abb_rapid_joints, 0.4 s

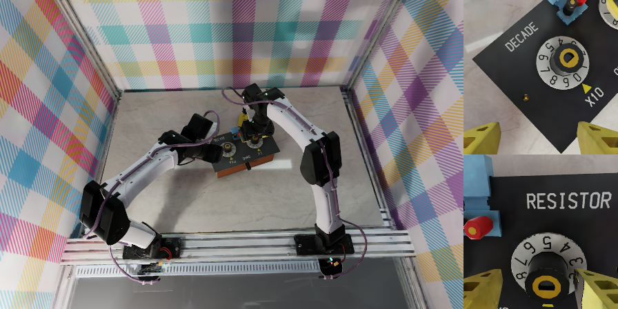R joints 30 123 116 -74 -4 13, 384 -71 129, 9 13 -99, 30 -95 -10, 54. L joints -35 84 70 -44 -1 -12, 303 92 169, 42 -29 -86, -42 -90 10, 55. Camera -162 21 959, 49 -1 -87, -2 -100 -1
T_ROB_R: MoveAbsJ [30.0,122.9,115.9,-74.3,-4.1,12.9], vmax, fine, tool0;
T_ROB_R: g_MoveTo 54.0;
T_ROB_L: MoveAbsJ [-35.5,83.8,69.6,-44.4,-0.6,-11.8], vmax, fine, tool0;
T_ROB_L: g_MoveTo 55.1;

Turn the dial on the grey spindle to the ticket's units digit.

T_ROB_R: MoveAbsJ [31.0,126.3,122.3,-80.7,0.0,36.9], vmax, fine, tool0;
T_ROB_R: g_MoveTo 54.7;
T_ROB_L: g_MoveTo 55.7;
